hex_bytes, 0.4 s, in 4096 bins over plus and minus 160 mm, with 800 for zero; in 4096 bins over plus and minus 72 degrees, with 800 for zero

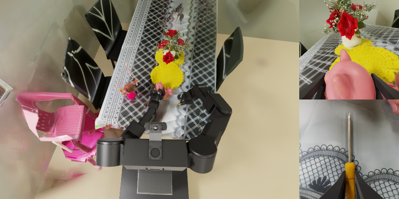R 226 1266 634, -48 87 -9, -20 -1 98, 13. L 50 1171 735, 29 -1 96, 92 27 -27, 66. Camera 1281, -2 88 47, 100 2 0

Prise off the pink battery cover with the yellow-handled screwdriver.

8007FB8017FD805803FFF93E7A77FB7FD7FD7F8BF9
